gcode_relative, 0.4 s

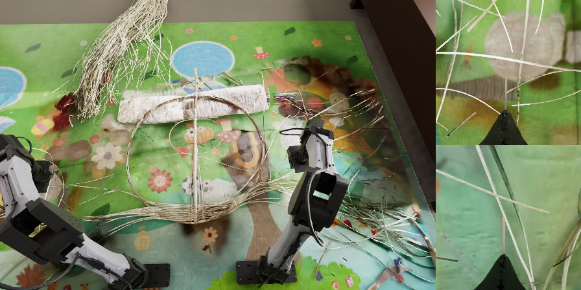R 363 -358 32, -4 1 -100, -99 -10 3, 0. L 294 539 117, -1 31 -95, 100 5 1, 0. Camera 51 -38 917, 42 -3 -90, -3 -100 1

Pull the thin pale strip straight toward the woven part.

T1 G91 G1 X-32.9 Y-32.1 Z-1.3 A0.1 B-0.2 C-2.0 S0.0
T2 G91 G1 X-32.2 Y-17.1 Z-29.1 A-5.8 B1.1 C0.0 S0.0
